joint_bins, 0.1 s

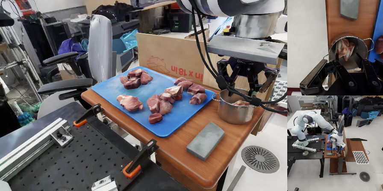R joints -14 35 -5 -104 4 142 -24, 621 -211 70, 1 0 -100, -3 100 0, 45. Camera 169 -349 358, 52 66 -54, 73 -67 -11

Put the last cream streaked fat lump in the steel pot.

130 125 127 125 127 128 135 132
